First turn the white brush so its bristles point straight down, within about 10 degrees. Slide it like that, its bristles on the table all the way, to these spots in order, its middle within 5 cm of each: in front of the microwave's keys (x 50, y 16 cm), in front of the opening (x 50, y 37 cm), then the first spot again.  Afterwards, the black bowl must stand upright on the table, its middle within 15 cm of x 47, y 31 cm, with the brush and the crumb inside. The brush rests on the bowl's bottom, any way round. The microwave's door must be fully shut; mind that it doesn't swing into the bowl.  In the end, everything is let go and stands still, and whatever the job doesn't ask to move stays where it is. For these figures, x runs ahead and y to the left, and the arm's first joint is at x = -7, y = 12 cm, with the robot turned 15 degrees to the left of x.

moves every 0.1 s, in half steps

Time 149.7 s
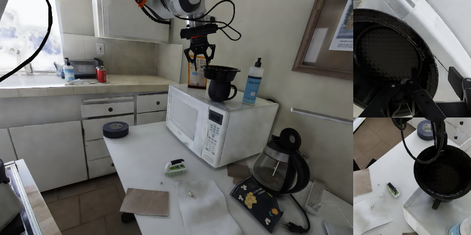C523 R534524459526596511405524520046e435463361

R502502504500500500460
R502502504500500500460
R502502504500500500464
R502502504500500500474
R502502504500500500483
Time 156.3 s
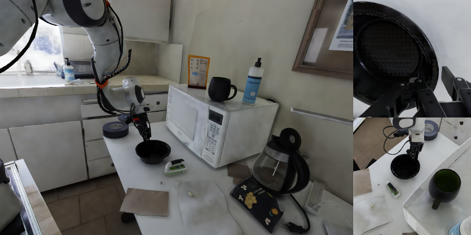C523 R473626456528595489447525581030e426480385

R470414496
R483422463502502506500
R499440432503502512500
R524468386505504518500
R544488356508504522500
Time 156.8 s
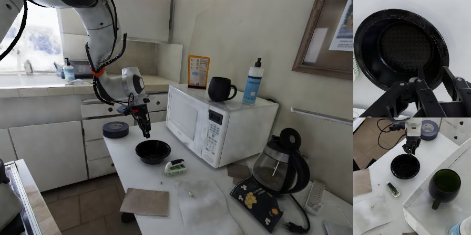C523 R474614448525596488450523583030e425470377

R555500342512504525500
R557502339514504525500
R553500344516504525500
R551496350516504523500
R550494356516502521500
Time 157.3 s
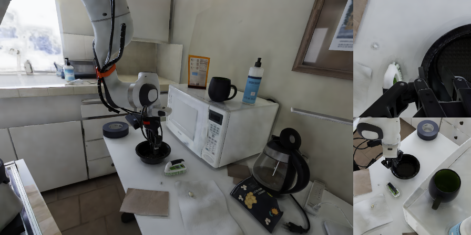C523 R488616417510599491452513587030e434464362

R552492360515502519500
R547492380515502517500
R543494399515502513500
R529494432515500509500
R519494459512500505500
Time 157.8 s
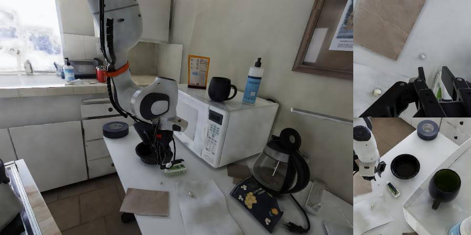C523 R497616393500600496455504589030e441461349

R509494485510498501500
R502494502508498499500
R501494508508496499500
R501494510508496499500
R504494506508498497500
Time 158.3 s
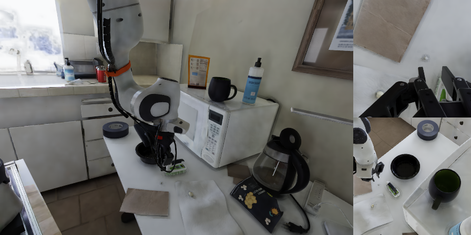C523 R497616392498600497455502589030e441461347

R506494504506498498500
R504496502506498498500
R502498502
hold
hold
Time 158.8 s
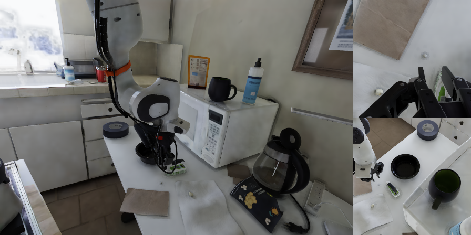C523 R497615392499600500454500589030e441461346

hold
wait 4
R502520500
R502540500
R502568498
R504592498
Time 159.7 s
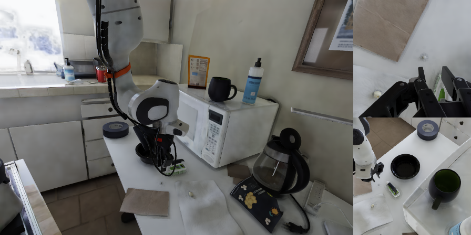C523 R497618392499600501454499589030e443462347

R506598498
R508596501
R515580507
R517564509
R519552511
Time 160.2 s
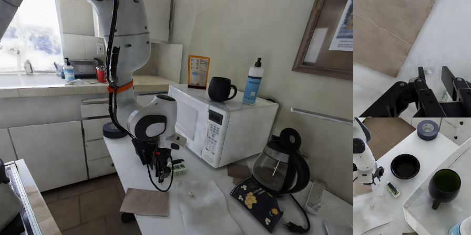C523 R495630391498600502454498589030e449470351

R519546509
R517536507
R514530505
R514524505
R514522505
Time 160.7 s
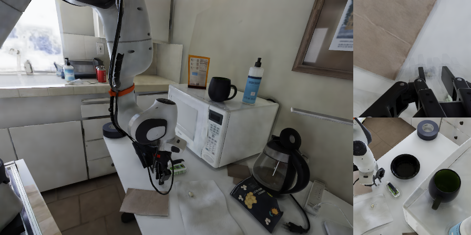C523 R496633392498600502454498589030e451472352

R514520505
R512520505
R510520505
R506514504
R504508502
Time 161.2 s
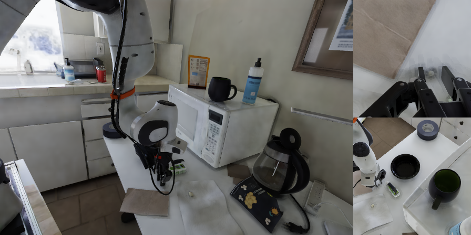C523 R497636393499600500454500589030e452474354

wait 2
R500496498
R498496498
R498496498
R498496498
R498496498
R498496498
R498496498
R498496498
R498494498500500500470
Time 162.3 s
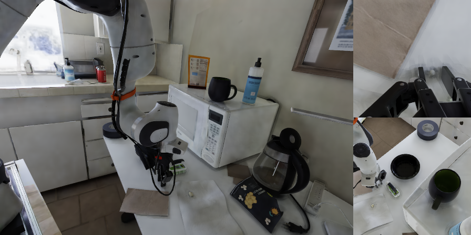C523 R498636393499600500454500589029e452475354

R498492498500500500470
R498492498500500500472
R496492498500500500482
R496472496500500500491
R494450496500500502493
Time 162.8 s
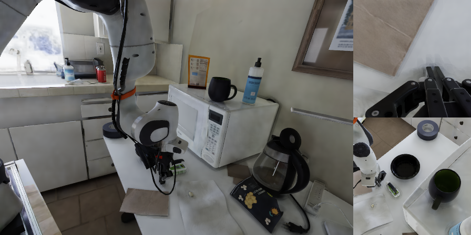C523 R499635393500600500454500589007e451473354

R492412499500500502493
R488382497498500502493
R476386524
R463400549
R447438592
